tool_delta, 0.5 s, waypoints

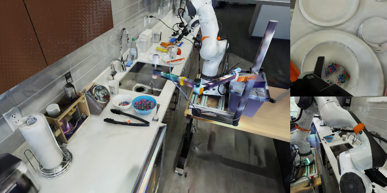R 314 685 1847, -63 77 9, 25 9 96, 88. Camera 868, 0 60 80, 100 0 0

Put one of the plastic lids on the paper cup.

R549530571482444527501
